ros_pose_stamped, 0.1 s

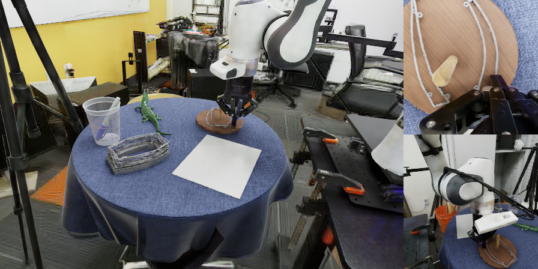R 429 -129 26, -1 -10 -99, -100 5 0, 3. Camera 413 556 378, 15 -84 -52, -98 -21 6
pose: {position: {x: 0.4285, y: -0.1286, z: 0.0258}, orientation: {x: 0.690, y: -0.722, z: 0.035, w: 0.039}}
gripper: {position: 0.0028}

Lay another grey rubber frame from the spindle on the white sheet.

pose: {position: {x: 0.4277, y: -0.1292, z: 0.0326}, orientation: {x: 0.690, y: -0.722, z: 0.035, w: 0.038}}
gripper: {position: 0.0000}
